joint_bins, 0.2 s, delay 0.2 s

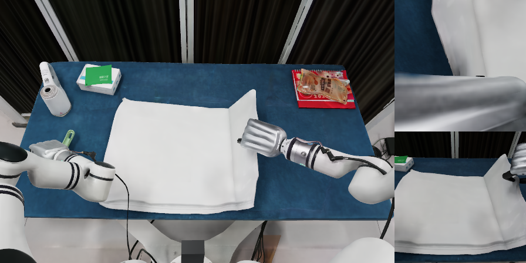R joints 43 -62 5 -99 -106 41 -36, 380 -174 129, 18 -3 -98, 26 96 2, 9, tips -18 98 106, -36 111 135, -42 82 97, -58 80 90, -63 82 58. L joints -50 -98 -13 -79 -20 93 69, 332 442 16, -16 21 -96, 78 62 0, 21, tips 6 94 117, 23 113 142, 29 82 92, 42 78 76, 60 72 74. Camera 21 -2 842, 48 -1 -88, 1 -100 1

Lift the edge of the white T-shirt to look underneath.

139 119 133 129 134 117 123 0 128 128 128 128 128 128 128 128 128 128 128 128 128 128 128 125 147 120 100 121 141 131 74 128 128 128 128 128 128 128 128 128 128 128 128 128 128 128
